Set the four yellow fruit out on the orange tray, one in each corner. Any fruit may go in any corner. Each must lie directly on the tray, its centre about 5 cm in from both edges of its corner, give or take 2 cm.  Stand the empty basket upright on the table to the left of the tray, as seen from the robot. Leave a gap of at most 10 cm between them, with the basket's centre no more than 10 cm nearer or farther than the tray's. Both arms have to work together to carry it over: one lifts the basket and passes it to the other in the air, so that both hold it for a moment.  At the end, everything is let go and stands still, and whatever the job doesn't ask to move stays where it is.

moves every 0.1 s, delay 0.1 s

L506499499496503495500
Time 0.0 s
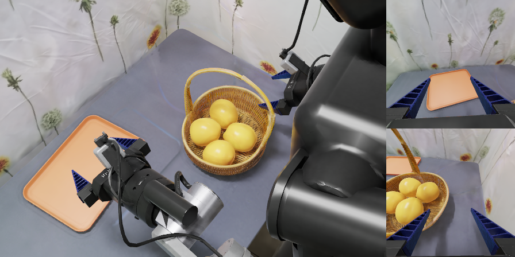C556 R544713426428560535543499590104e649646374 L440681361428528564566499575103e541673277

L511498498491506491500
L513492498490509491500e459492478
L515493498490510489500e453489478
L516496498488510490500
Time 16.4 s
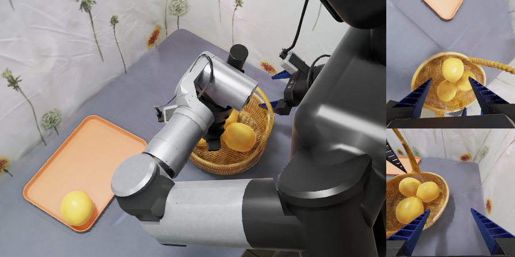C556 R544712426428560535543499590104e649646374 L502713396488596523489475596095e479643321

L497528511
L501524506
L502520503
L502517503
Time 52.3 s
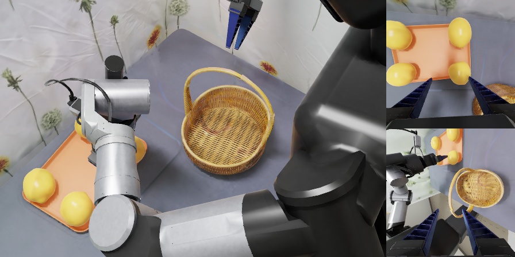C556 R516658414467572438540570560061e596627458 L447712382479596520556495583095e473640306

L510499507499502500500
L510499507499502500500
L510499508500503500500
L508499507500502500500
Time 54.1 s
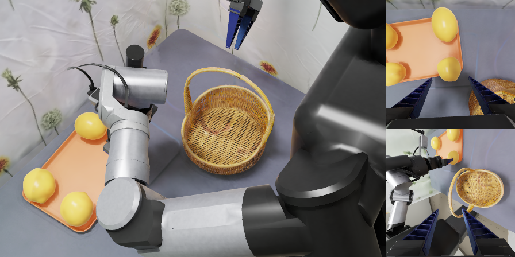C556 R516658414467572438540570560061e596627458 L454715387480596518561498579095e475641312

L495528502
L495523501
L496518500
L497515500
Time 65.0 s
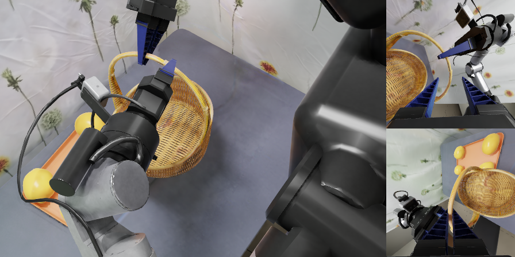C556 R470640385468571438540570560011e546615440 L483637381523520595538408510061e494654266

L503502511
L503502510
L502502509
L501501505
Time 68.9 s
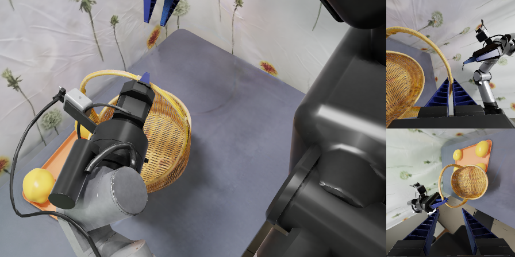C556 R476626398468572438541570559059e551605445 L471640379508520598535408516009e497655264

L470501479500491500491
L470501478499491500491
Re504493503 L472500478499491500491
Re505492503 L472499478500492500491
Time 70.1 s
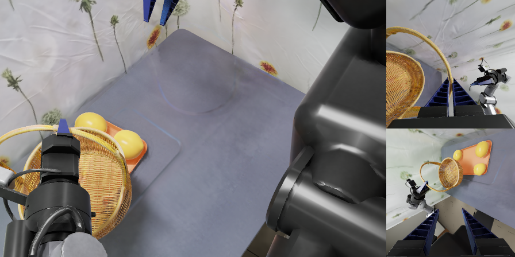C556 R476625398468571438541570559059e552602446 L436639352473520594527407527009e503651255

Re504494502 L473500476500492500491e500500500
L473501476500492500491
L473500477500492500491
L473502477500492501491
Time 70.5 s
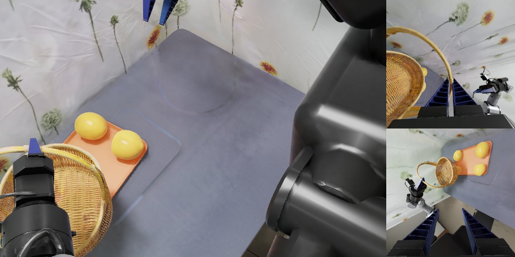C556 R476625398468571438540570559059e553601446 L425640343463520591523407530009e504651254

L473502476500491501491
L473505477500491500491
L474508477500491500491
L474511478500491500491
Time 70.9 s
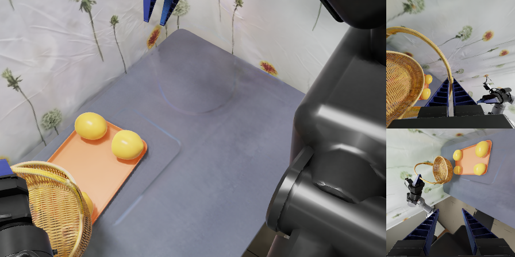C556 R476625398468572438541570559059e553601447 L414641333452520585520408533009e504651254

L475513479500490500491
L477518481500490500491
L480522484500490500491
Re503495502 L483528488500491499491
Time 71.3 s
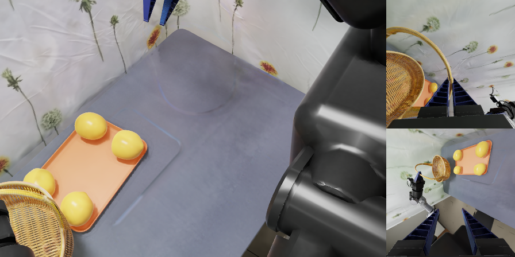C556 R476625398468571438541570559059e553601447 L404648325440520577516408536009e505652255

Re503495502 L485529491500491499491
L492518496500495500491
L496516499500497500491
L495519498500496500491
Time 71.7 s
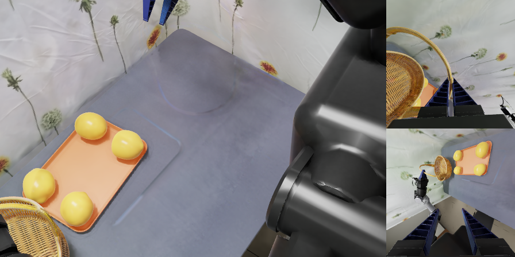C556 R476625398468571438540570559059e553600447 L399657322432520571512408537009e508656258

L496520499500496499491
L497510499
L499509500e502506507
L499510500e502507508
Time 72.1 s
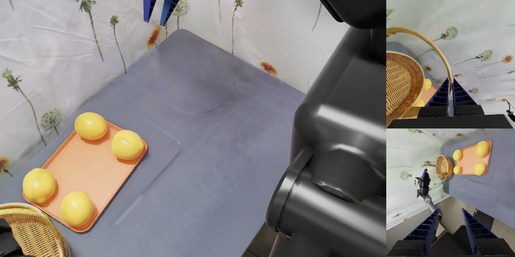C556 R476625398468572438541570559059e554600447 L398664321430521568510408538009e509659260

L499509500
L499506500
L500503500
L500503500
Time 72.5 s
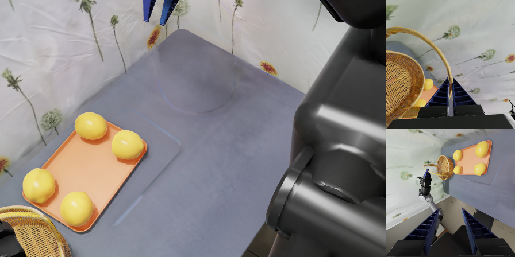C556 R476625398468571438541570559059e554600447 L397667321430521568510408538009e510661262

L500504500
L499505500
L499505501
L500505501
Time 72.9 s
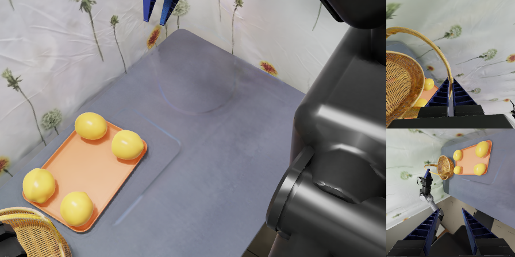C556 R476625398468571438541570559059e554600447 L397669321430521568510408538009e510661263

L500502501
hold
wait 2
L500500500500499500540
L500500500500499500540
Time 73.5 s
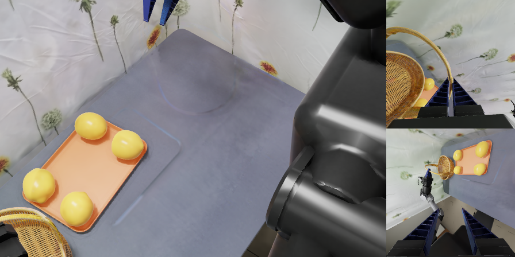C556 R476625398468571438541570559059e554600447 L397670321429521568510408538014e510662263

L501501501500500500536
L501502500500500500516
L501502500500500500505
hold
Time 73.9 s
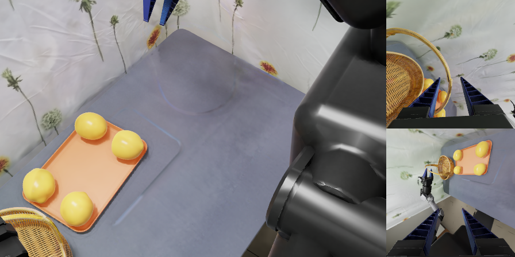C556 R476625398468571438541570559059e554600447 L397670322429520568510408538053e511662263

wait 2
L507498492
L515496485
L517494482
L515494485
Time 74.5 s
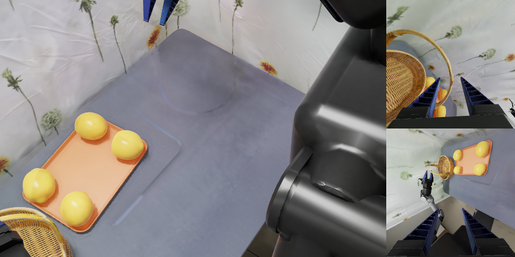C556 R476625398468571438541570559059e554600447 L401669318429520567509408538054e514662261

L513495488
L509496493
L507497495
L506496495
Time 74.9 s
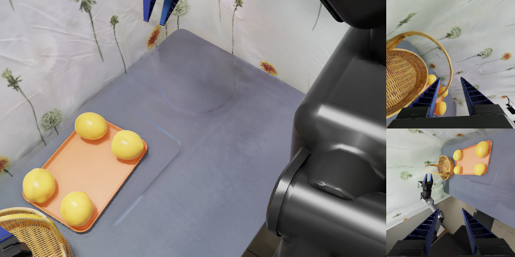C556 R476625398468571438541570559059e554600447 L406668313429520567509408538054e519661258

L506497494
L505497495
L505498496
L505497496
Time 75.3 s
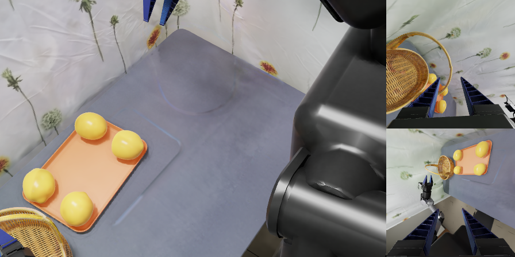C556 R476625398468571438541570559059e554600447 L408668311429520567509408538054e521661257

L505497496
L503497498
L501498499
L501499500
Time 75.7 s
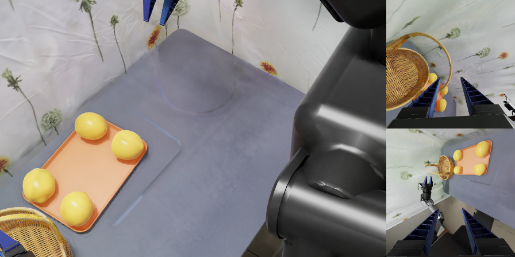C556 R476625398468571438541570559059e554600447 L410667309429520567509408538054e523661256

hold
hold
hold
hold
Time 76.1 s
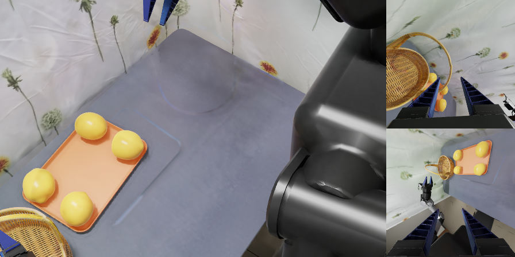C556 R476625398468571438541570559059e554600447 L410667309429520567509408538054e523661256

hold
hold
hold
hold
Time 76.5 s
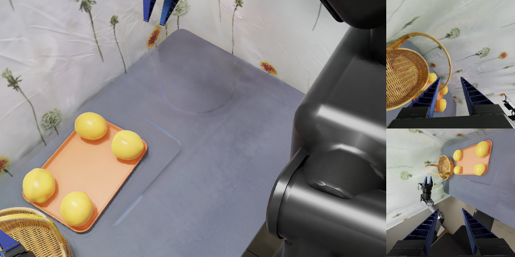C556 R476625398468571438541570559059e554600447 L410667309429520567510408538054e523661256

hold
hold
hold
hold
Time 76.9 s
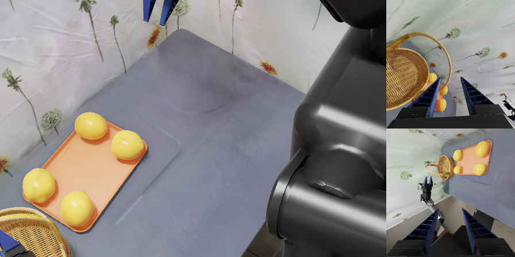C556 R476625398468571438541570559059e554600447 L410667309429520567510408538054e523661256

done
